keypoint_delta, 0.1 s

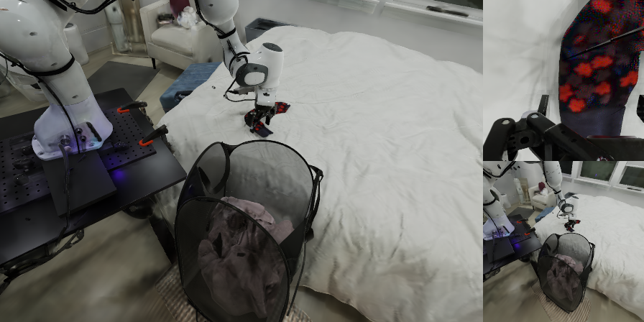R 134 644 793, 1 100 0, 76 0 65, 88. Camera 722, 6 73 68, 100 -8 0

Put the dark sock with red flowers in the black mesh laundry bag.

R499519500498498500498500500
